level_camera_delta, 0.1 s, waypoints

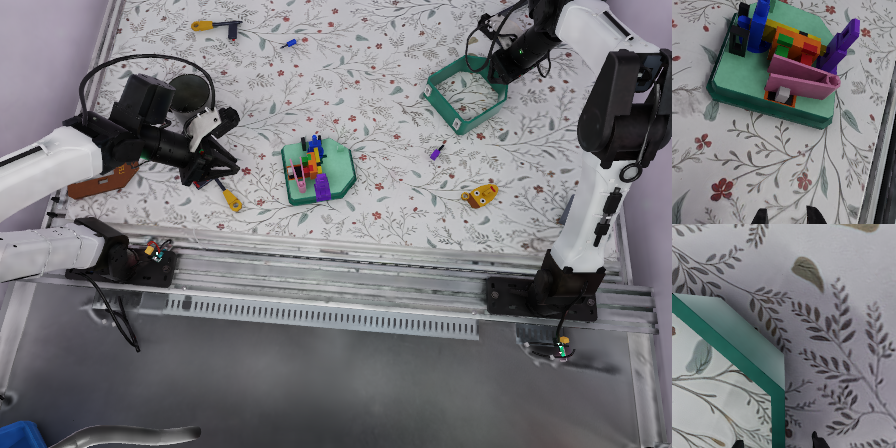R 354 811 602, -15 97 21, 83 0 56, 32. L -191 754 358, 73 68 6, 33 -28 -90, 18. Camera 854, 0 95 31, 100 -1 0

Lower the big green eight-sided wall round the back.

R500502501500500500501 L499500500499499500499
